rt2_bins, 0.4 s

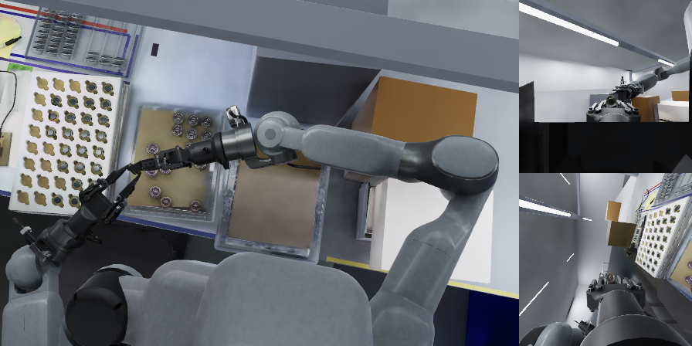R 248 283 369, -39 92 -11, 19 -4 -98, 42. L 237 291 367, 81 -56 17, -56 -83 -6, 31. Camera 114 -4 1320, 18 4 -98, 19 -98 0

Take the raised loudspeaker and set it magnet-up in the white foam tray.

0 134 119 129 128 128 128 130 121 135 125 130 129 128 254
